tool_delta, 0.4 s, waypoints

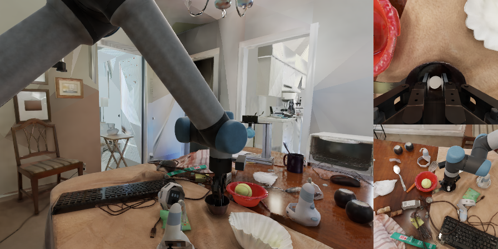R 113 311 591, -1 100 0, -38 -1 -93, 20. Camera 354, 0 9 100, 100 -2 0

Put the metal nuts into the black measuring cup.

R500500500500499501515
